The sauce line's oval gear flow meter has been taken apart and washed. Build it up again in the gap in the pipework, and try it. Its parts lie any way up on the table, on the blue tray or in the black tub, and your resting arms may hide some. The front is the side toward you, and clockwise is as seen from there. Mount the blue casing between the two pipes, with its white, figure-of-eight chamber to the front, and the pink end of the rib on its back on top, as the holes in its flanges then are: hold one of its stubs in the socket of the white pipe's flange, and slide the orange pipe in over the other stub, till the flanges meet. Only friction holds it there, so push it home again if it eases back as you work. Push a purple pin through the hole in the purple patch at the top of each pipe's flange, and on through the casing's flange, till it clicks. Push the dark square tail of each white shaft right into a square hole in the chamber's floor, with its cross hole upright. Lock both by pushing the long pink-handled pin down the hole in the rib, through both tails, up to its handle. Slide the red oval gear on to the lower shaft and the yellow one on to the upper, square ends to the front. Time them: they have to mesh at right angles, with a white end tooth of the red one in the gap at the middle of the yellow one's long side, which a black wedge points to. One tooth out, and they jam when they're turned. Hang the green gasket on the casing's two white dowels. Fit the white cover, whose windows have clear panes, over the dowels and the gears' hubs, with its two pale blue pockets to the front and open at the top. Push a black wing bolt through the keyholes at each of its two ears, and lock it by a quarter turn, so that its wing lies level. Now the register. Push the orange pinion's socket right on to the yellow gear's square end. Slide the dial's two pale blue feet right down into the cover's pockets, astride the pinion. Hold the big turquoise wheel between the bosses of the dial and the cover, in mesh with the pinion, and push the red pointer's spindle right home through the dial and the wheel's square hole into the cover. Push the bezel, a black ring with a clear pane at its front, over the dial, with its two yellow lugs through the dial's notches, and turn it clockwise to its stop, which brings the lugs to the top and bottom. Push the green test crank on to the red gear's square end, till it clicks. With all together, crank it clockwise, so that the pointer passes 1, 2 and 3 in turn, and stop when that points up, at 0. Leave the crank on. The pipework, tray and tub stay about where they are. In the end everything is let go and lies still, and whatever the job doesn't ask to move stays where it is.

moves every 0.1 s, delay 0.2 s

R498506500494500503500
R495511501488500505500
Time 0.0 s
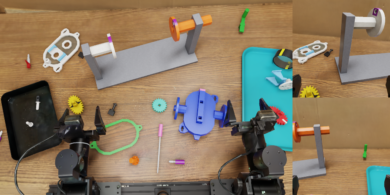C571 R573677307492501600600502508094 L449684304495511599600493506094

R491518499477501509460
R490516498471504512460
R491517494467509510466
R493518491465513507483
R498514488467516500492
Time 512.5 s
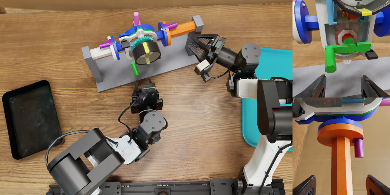C571 R536681362414496550503400497056 L495690329482509598598503517039

R461505499500491499500 L495497499502493498500
R465503500500494499500 L499498500502496498500
R476504502500497499500
R483504502
R489504499
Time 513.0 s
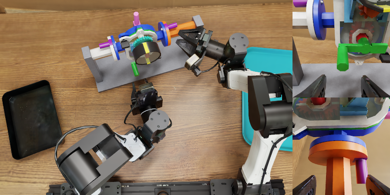C571 R524680365409497541503400497056 L492691328471508595596501529039

R493505497
R494505495500497499500
R495505495500497499500
R494505494500496499500
R494504494500496499500
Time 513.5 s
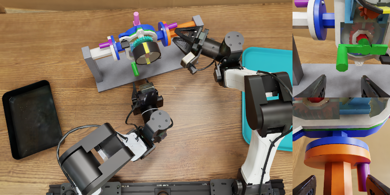C571 R522680367410497542503400497056 L492691329469507595595500531039

R495503494500497499500
R496502495500497499500
R497502496
R499501497
R499501497
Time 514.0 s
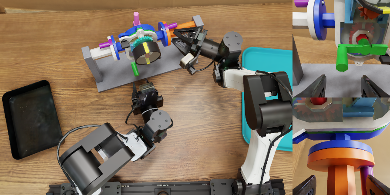C571 R521681366409497542502400497056 L493691329469507595595500531039

R499501498
hold
hold
hold
hold
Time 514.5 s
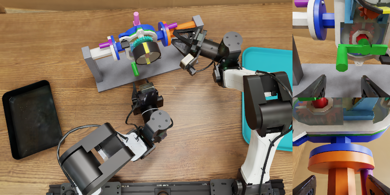C571 R521681366408497540502400497056 L493691329469507595595500531039

L497500505
L495500510
L494501515
L493501517
L493501516
L494501514
L495501512499501503500
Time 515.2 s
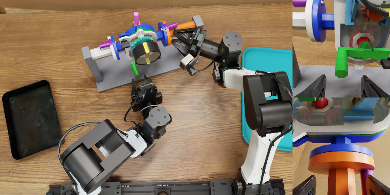C571 R521681366408497540502400497056 L492691332469507595595498531039

L495501512499501503500
L495501512499501503500
L494500512499501503500
L495501509499501503500
L496500506
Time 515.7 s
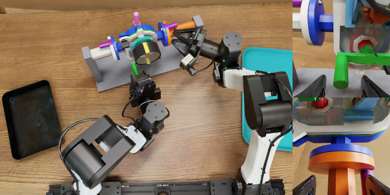C571 R521681366408497540502400497056 L490691336469507595595498531039

L497501504
L496500504
L496500504
L496501504
L497500503
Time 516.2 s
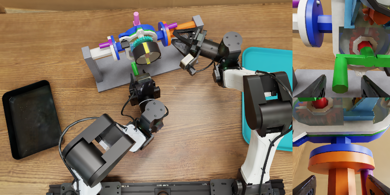C571 R521681366408497540502400497056 L490691337470506595595498530039

hold
hold
hold
hold
R499499499500499499500 L501500499499499499500
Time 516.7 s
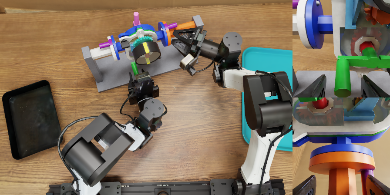C571 R521681366408497540502400497056 L489691337470507595595500530039

R496499498 L502499498
R494497497501499499495 L502498497
R492495496502499499495 L502495497501500496500
R493494497502499499495 L501495498501499496500
R495492498502500500495 L501493498502499496495
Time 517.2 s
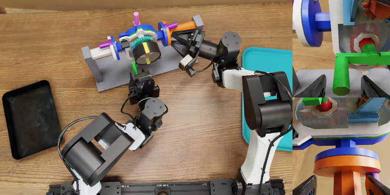C571 R520683365408499540501400500054 L490692338470508595595503530039

R494491498503500500495 L501491498503500496495
R494490497 L501492498502499496495
R494490497 L500492498502499496495
R494490497 L499494498502499497495
R494490497503499500500 L500497498501499498495
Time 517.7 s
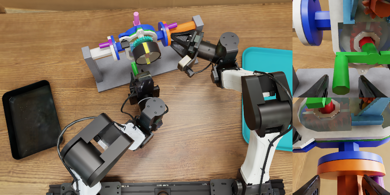C571 R519684365408500539500400501047 L490692338470509595595502530033

R494490497 L500499498500500500495
R494490497503499500500 L500499499500500500495
R495490497 L501500499500500501495
R495490497 L501502499500500501495
R495491497 L501502499500500501495
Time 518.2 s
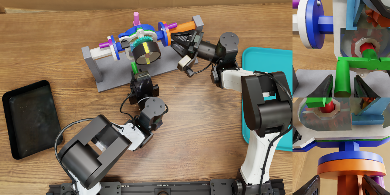C571 R519684365408500540500400500047 L489691338469508595595499531024

R496491497 L500502500499500501495
R496493496 L500503500499500501495
R497494496 L500503500499501501495
R497496496 L500502500499501501495
R497497496 L500502500499501501495
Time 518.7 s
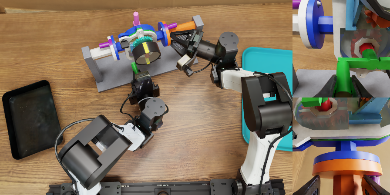C571 R519682365409500541500400499047 L490690337469508595595499531016

R497497496 L500502500499501501495
R497497496 L500502500499501501508
R497497496
R498497496
R498498497
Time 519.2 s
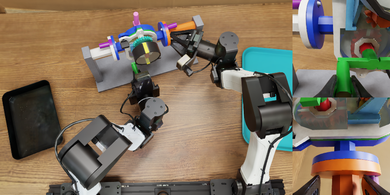C571 R519682365409500542500400499047 L490690337469508595595499531015

R498498497
R498498497
R498498497
R498498497
R498498497
R498498497 L500499500
R498498497 L500497500
R498498497 L501492500
R498498497 L502487500
R498498497 L504483501
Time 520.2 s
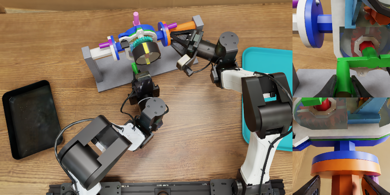C571 R519682365409500542500400499047 L490691337469509595595501531015

R498498497 L507480503503499498500
R498498497 L510477504503499497500
R498498497 L513475505504499496500
R498498497 L517473506505499495500
R498498497 L520473506506499495500
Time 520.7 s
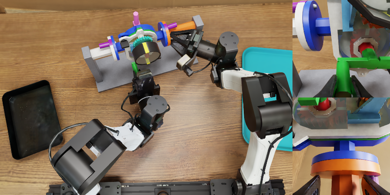C571 R519682365409500542500400499047 L490689337469511594595505530015

R498498497 L523476507505501494500
R498498497 L526477509505502494500
R498498497 L529480510505503493500
R498498497 L531482511505505492500
R498498497 L529487511504505493500
